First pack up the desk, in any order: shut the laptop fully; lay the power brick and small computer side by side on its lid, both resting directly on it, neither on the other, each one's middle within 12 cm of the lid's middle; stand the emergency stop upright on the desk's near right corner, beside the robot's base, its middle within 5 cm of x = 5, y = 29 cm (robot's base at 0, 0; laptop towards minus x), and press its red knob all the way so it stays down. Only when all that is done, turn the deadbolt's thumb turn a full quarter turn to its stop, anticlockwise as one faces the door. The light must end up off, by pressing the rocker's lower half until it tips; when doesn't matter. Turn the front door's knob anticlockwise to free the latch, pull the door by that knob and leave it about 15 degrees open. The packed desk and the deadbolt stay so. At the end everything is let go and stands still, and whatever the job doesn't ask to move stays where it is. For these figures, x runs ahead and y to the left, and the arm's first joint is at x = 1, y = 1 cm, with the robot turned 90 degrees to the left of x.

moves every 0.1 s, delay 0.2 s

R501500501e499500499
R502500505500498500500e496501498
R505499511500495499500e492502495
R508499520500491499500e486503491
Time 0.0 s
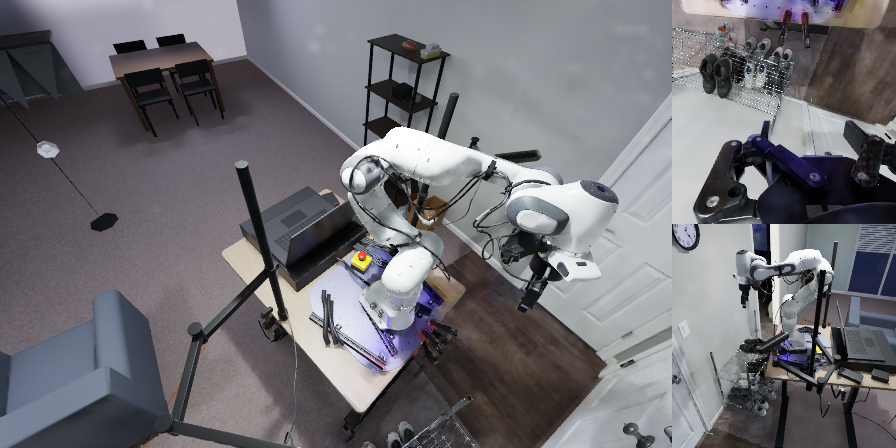C548 R628685344500599485567511574087e526627416

R511498529500487498500e480505487
R512497537500484498500e474507483
R511496544500480497500e469509479
R510495551500478496500e465512475
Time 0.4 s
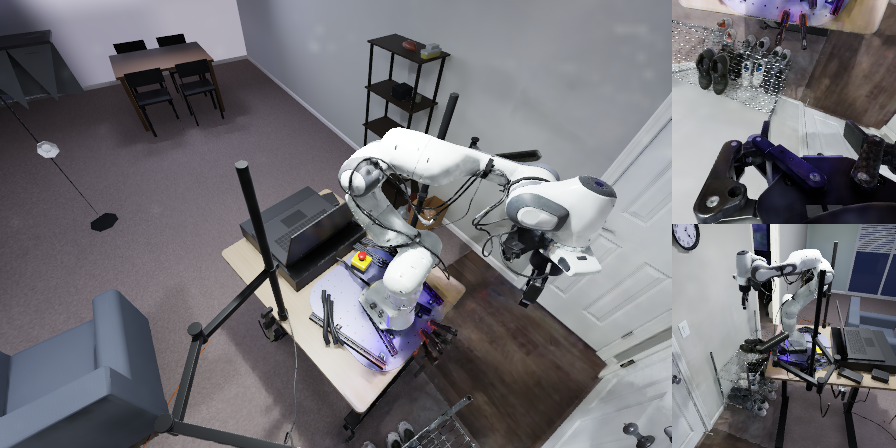C548 R630685348501599485561511578087e524627414

R506494557500475495500e460515471
R502493563500473494500e457518465
R497494568501470494500e456521458
R492494572502468494500e457522451
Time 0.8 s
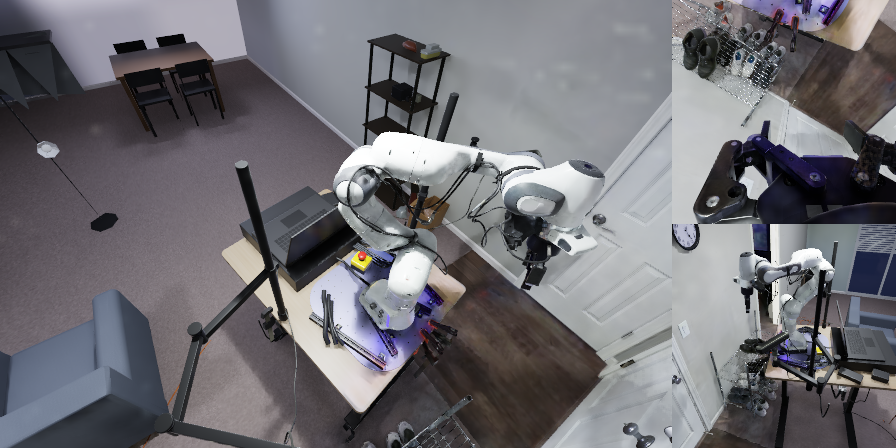C548 R635684363505599486543511590087e517628405

R486494574503466494500e459523443
R480494576504465494500e464524436
R473495577505463494500e469525429
R466495577506462494500e475527423
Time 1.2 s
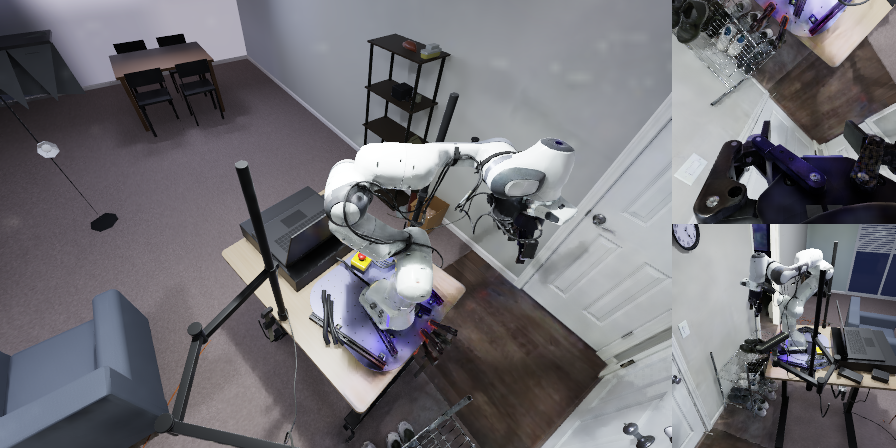C548 R635682385513598488514510599087e508631391

R459495575506461495500e483528418
R452495572507460495500e491529414
R445495568507459495500e501530411
R439496562508458496500e510531410
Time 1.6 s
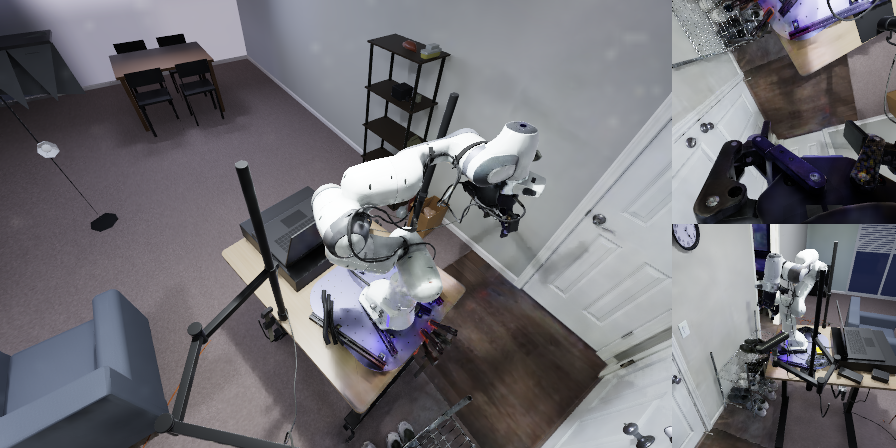C548 R627681408520598497477508597087e503636370

R433496556508458497500e521532410
R429496550508458497500e531533412
R425496543509458498500e540533415
R422497535509458499500e549534420
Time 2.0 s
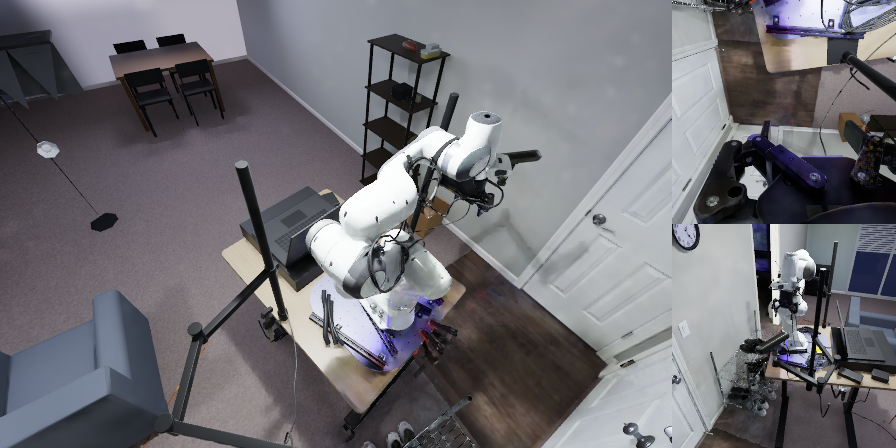C548 R610679429522597510440506580087e508641346

R421497527509459499500e557534426
R421497519509460500500e564535433
R422497512509461500500e569534441
R424498505508461501500e573534449
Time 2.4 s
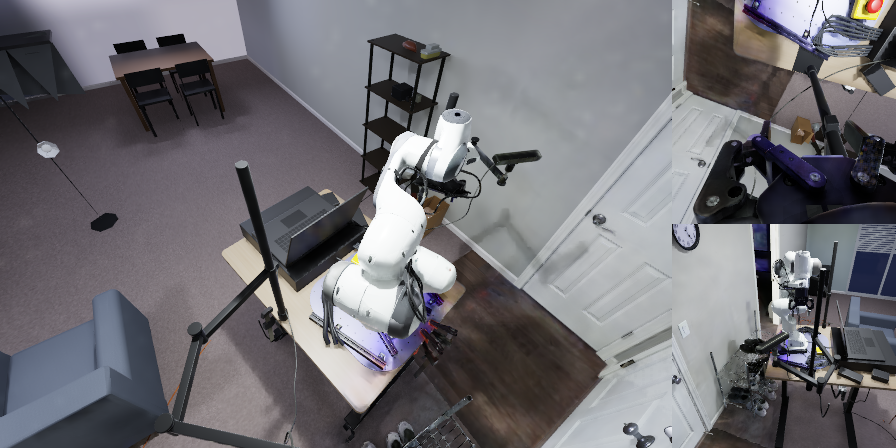C548 R588678441517596524413504549087e523647325

R427498499508462502500e575533458
R431498493507464503500e576532466
R435498488507466503500e575532473
R440499484507468503500e572532480
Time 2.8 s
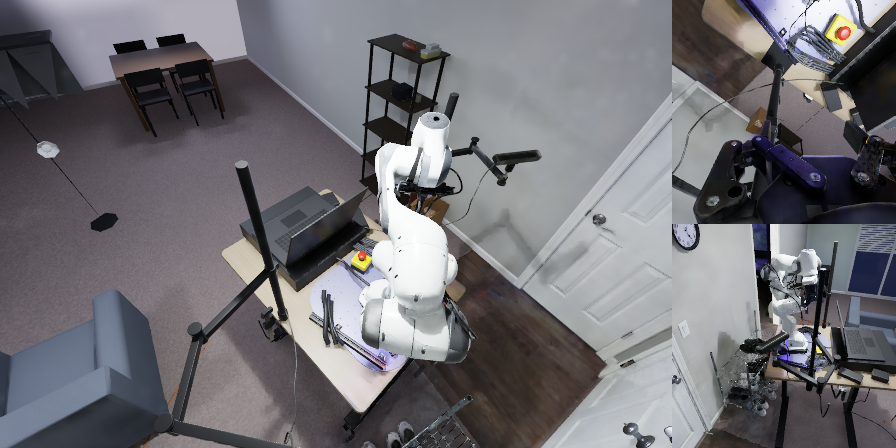C548 R566677444507594533401503513087e544654311

R445499481506470503500e568531486
R451500480506472504500e563530491
R457500479505474504500e558528495
R463500479505477504500e552527498
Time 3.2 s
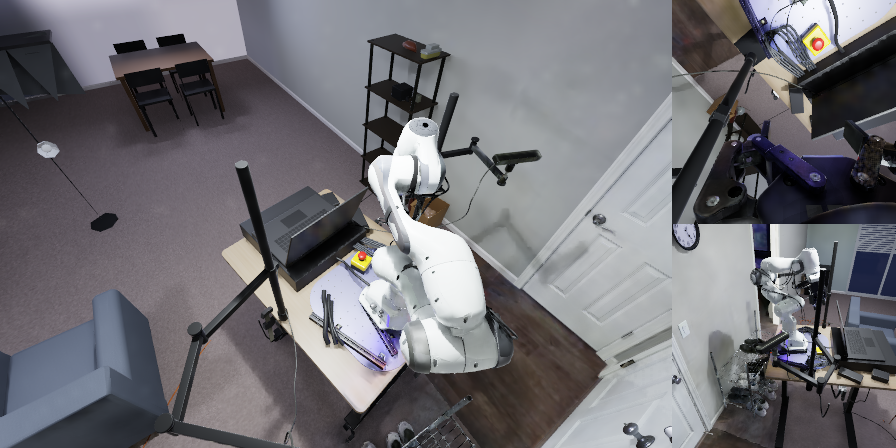C548 R549676442495593538402502483087e565659306

R469500480504480504500e545525500
R474500482504483504500e537523501
R481500485503487503500e528520500
R487500488503491503500e519518499
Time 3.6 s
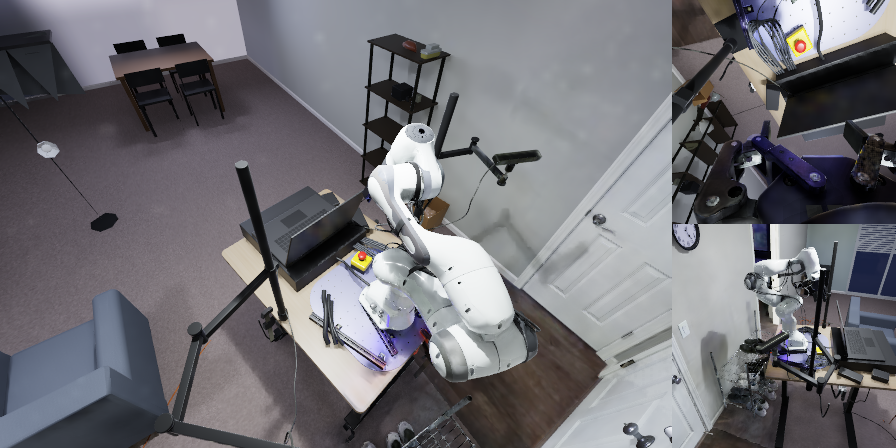C548 R538676437486591538407501462087e580662307

R492500491502494503500e511515498
R496500493502496503500
R498500494502497503500
R498500495502497503500
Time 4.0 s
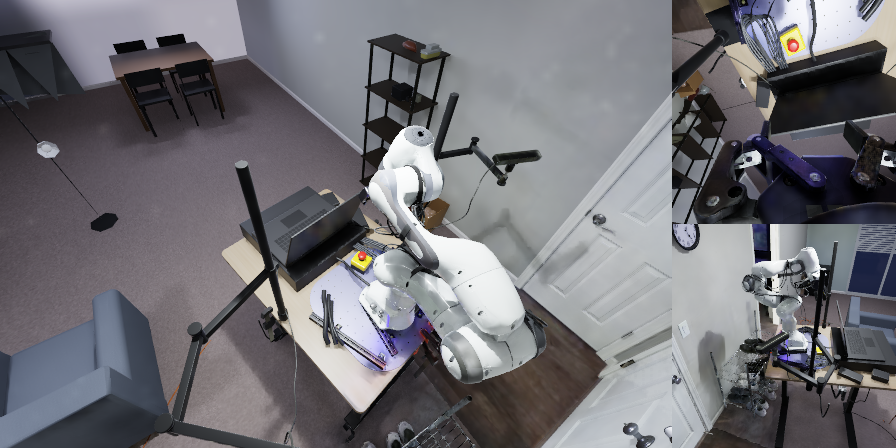C548 R534676435483591538410501456087e586664308

R498500495502497503500
R498500495502497503500
R498500495501498503500
R499500496
R499500497
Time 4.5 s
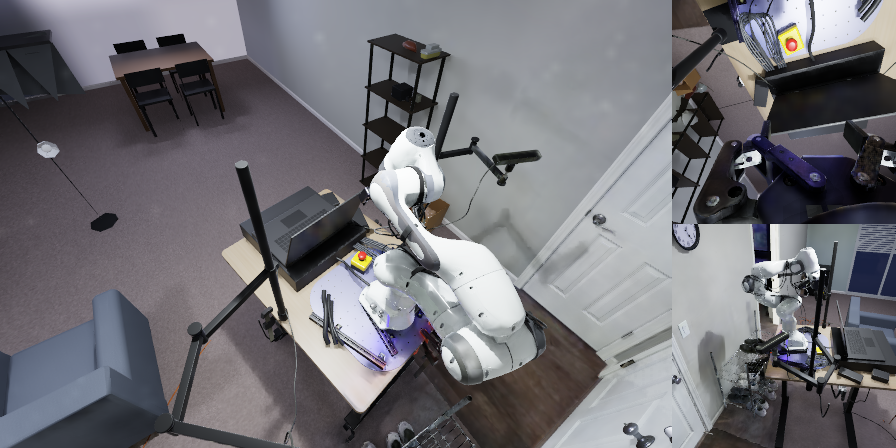C548 R534676434481590538411500454087e586665307

hold
hold
hold
hold
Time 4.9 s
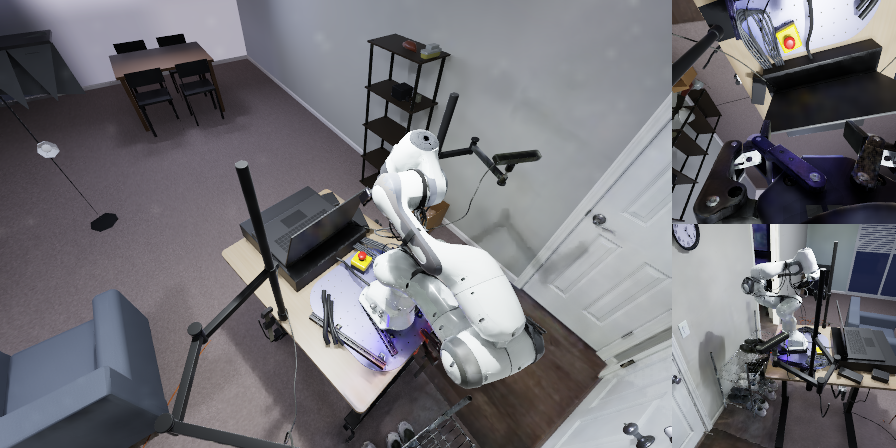C548 R534676434479589539411499454087e586668307

hold
R497510507499499499500
R495521514498499498500
R491536524497499498500e474477501
R488547533496499497500e465465504
R489555540496500496500
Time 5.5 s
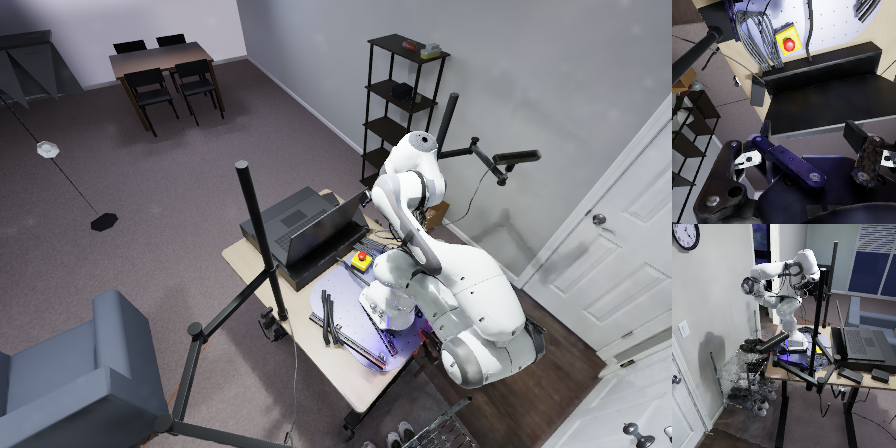C548 R533679434478590538412499452087e586667307

R494558544496501494500
R495555542495501495500e458436522
R493551538495500496500e459434529
R491545538495501496500
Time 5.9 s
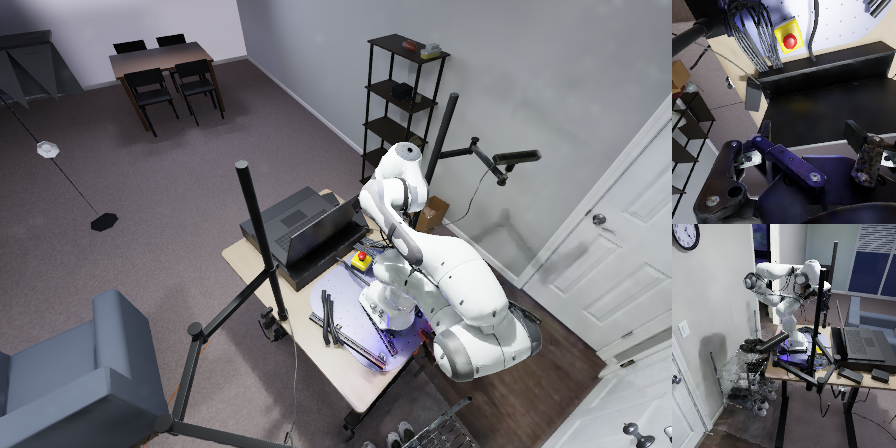C548 R528695443479591535413499451087e580659308

R490541540495501495500
R487528537496500496500
R483516533496500497500e467442548
R473501538497500498500e464444553
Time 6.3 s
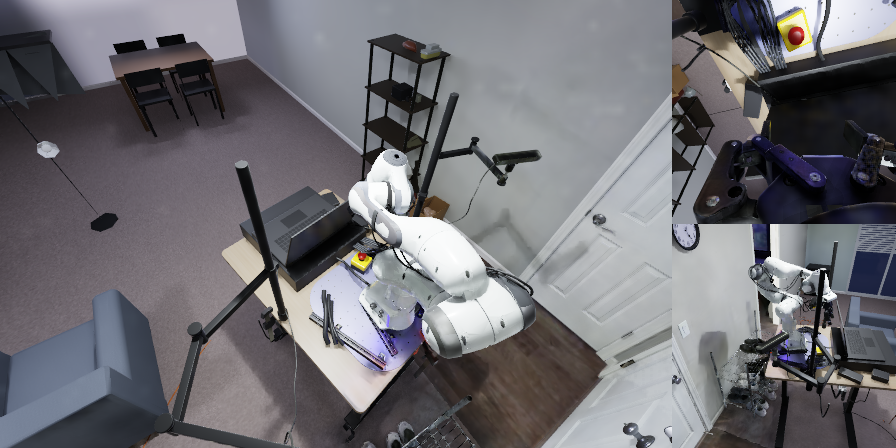C548 R525708452481593533413500451087e572644316

R466489546
R457484556
R449486563
R441492570
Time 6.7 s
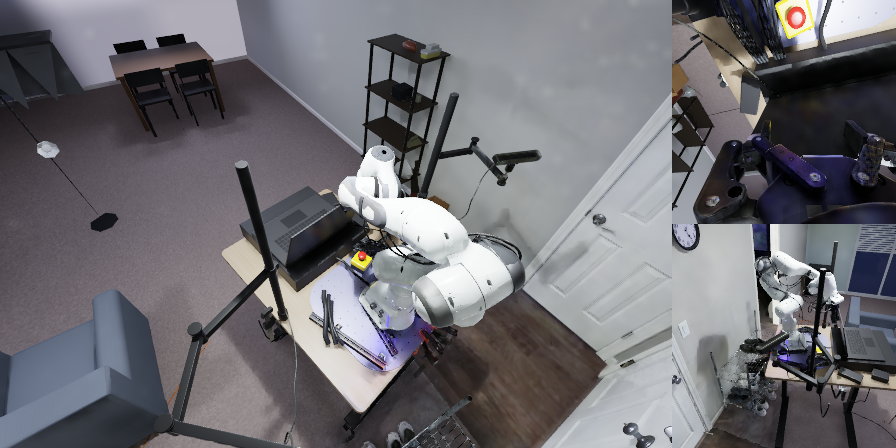C548 R519709460483593532413501450087e565630327

R436498574497502502500
R434507576497502502500
R435515575497502501500
R437525573498502501500
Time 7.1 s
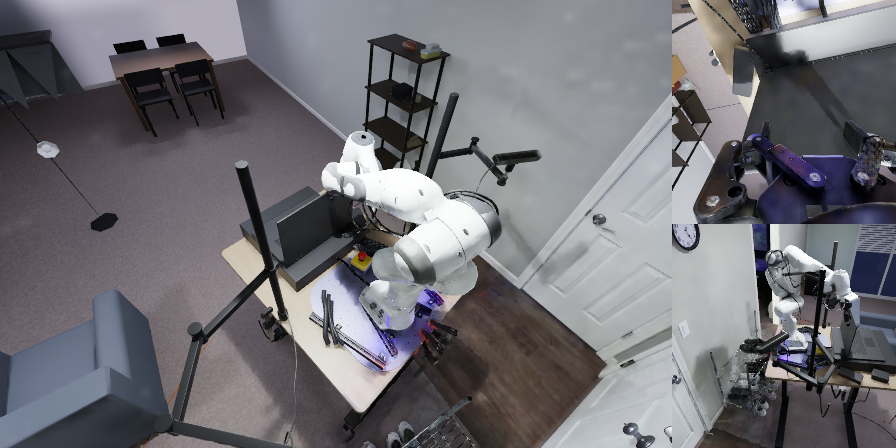C548 R505706474484593532414502449087e556618346

R438532571498502502500
R443539565498502503500
R447543559498502504500
R456539548497502505500
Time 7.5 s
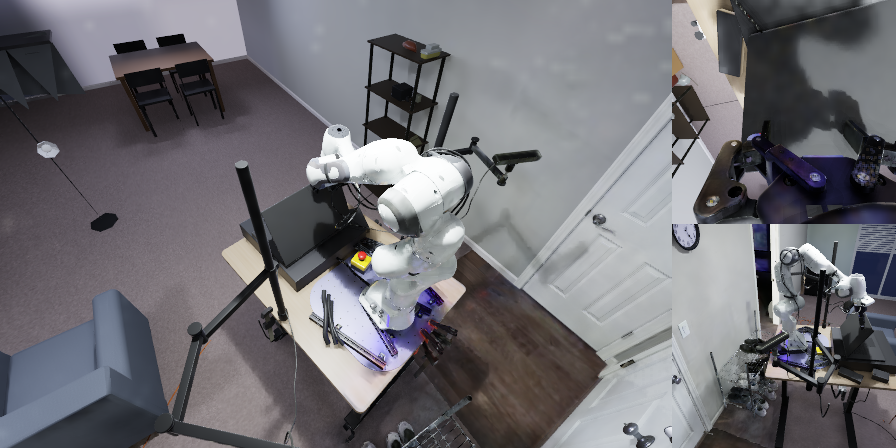C548 R489712491486594531414504449087e550612373

R463534539497501505500
R467534534498501504500
R468536532499501504500
R470538529500502504500
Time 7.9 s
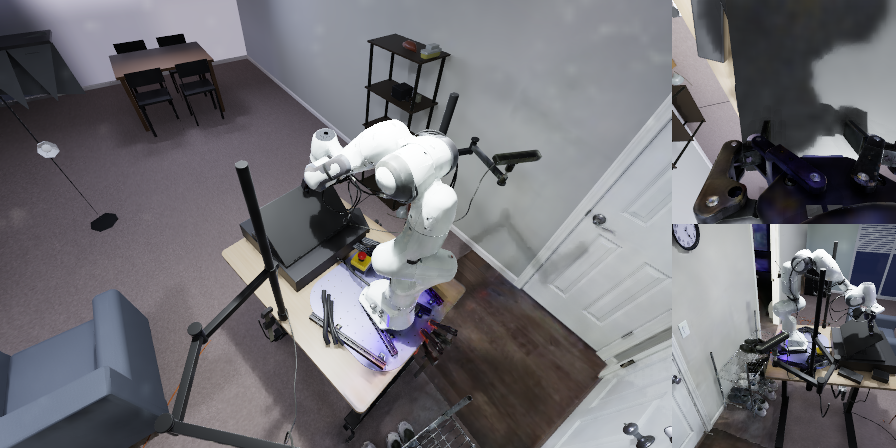C548 R479723503486594530414503450087e551613398

R471540525499501504500
R473542523499501504500
R474543521499501503500
R474551521500501503500
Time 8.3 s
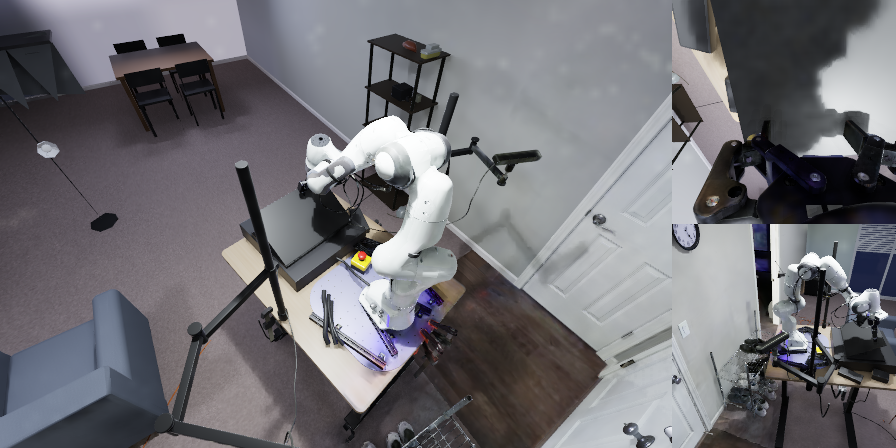C548 R474733509485594530414502450087e552617413

R474559520
R477557517
R480553513
R483542511
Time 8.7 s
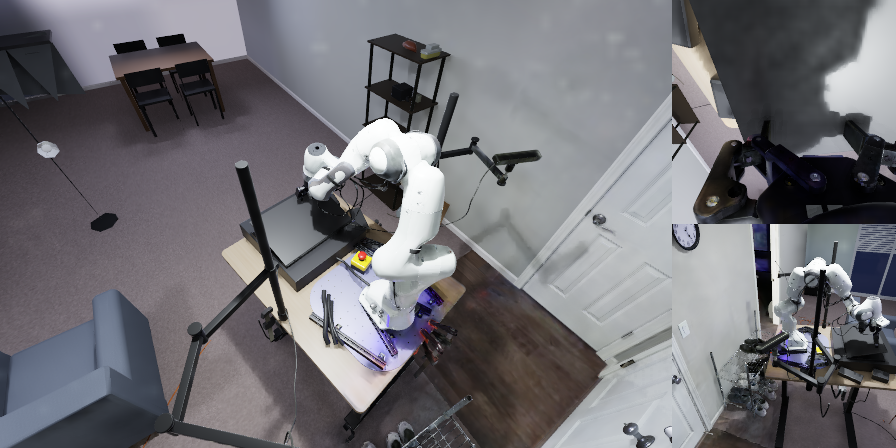C548 R470746513485594530414502450087e550624425

R486533509
R488521507
R490513506
R491508505
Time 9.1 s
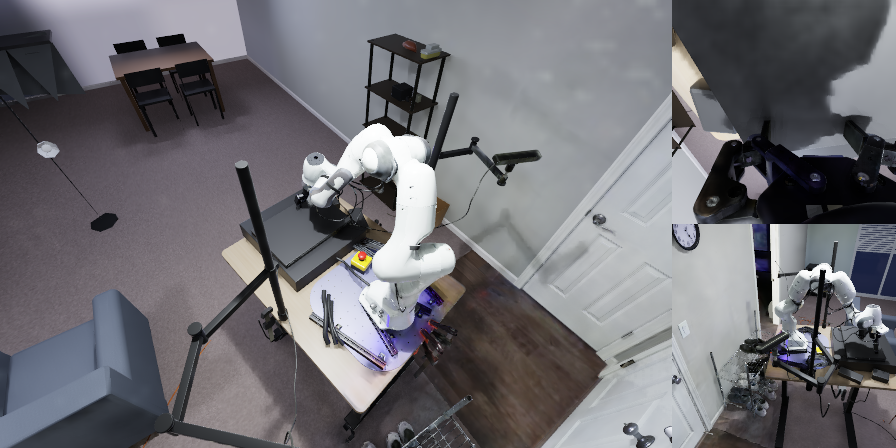C548 R468758515484594529414501450087e546630432

R491506504
R492506503
R492507503
R493507502
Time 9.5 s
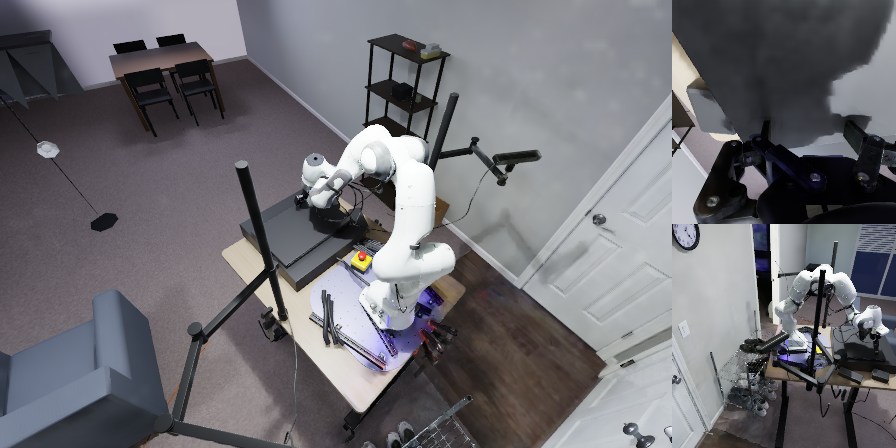C548 R467759516484594529414501450087e546631433

R494506502
R497505501
R499505500
R501505498
